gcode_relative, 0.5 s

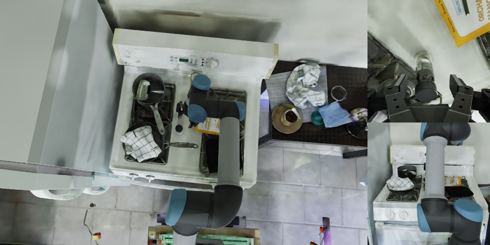R 640 184 282, -39 19 -90, -58 -81 8, 58. Camera 351 165 1597, 21 2 -98, 10 -99 0

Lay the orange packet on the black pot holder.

G91 G1 X16.8 Y-8.9 Z-4.9 A-16.1 B-0.1 C12.8 S48.4
